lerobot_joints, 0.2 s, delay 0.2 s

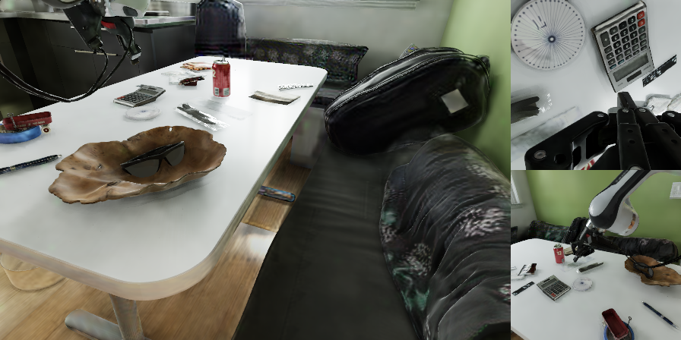R joints 11 39 15 -101 26 171 5, 714 323 154, 40 39 -83, 9 89 46, 0. Camera 274 -522 328, 66 56 -51, 66 -75 4
{"j1.pos": 11.1, "j2.pos": 39.2, "j3.pos": 15.4, "j4.pos": -100.5, "j5.pos": 26.2, "j6.pos": 171.4, "j7.pos": 5.3, "grip.pos": 0}

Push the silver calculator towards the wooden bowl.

{"j1.pos": 13.8, "j2.pos": 56.2, "j3.pos": 16.2, "j4.pos": -81.0, "j5.pos": 26.4, "j6.pos": 173.5, "j7.pos": 7.2, "grip.pos": 0}
